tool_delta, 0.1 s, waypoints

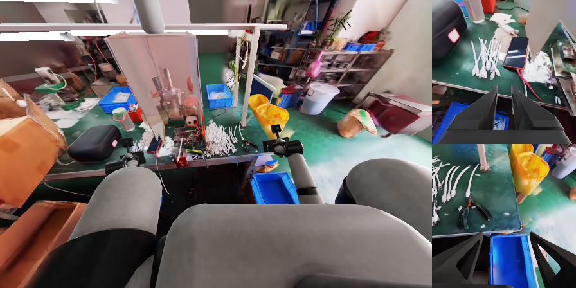R 338 518 504, 12 66 74, 98 -20 3, 89. L -431 539 430, -24 62 75, 95 0 30, 26. Base. Camera 630, 0 72 70, 100 0 0

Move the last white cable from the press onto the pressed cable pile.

R500500499501500500500 L494521481500500501506 B500500500
